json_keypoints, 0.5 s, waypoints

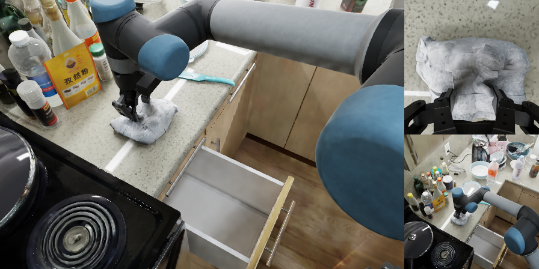R 768 291 62, 0 0 -100, -47 89 -1, 44. Camera 277 438 651, 47 -32 -82, -57 -82 0
{"arm": {"points": [767.8, 291.0, 181.8, 783.3, 262.1, 62.0, 753.3, 319.1, 61.7]}}

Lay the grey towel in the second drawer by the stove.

{"arm": {"points": [765.7, 286.9, 185.8, 770.7, 278.4, 65.8, 761.4, 296.1, 65.9]}}
